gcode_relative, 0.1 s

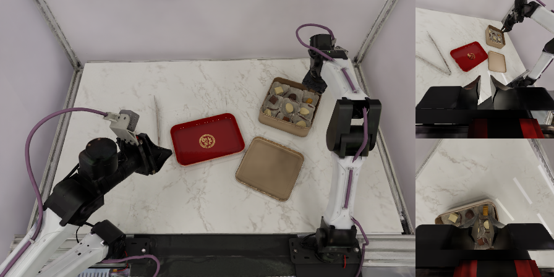R 536 -344 82, 44 -31 -84, -63 -78 -4, 23. L 196 141 265, 76 -56 -34, -39 -80 44, 24. Camera -169 7 955, 50 3 -86, 0 -100 -3

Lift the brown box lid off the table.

T1 G91 G1 X-3.8 Y0.9 Z11.8 A0.6 B-1.8 C0.9 S22.5
T2 G91 G1 X4.2 Y-10.8 Z-6.4 A1.8 B1.3 C-0.8 S23.7
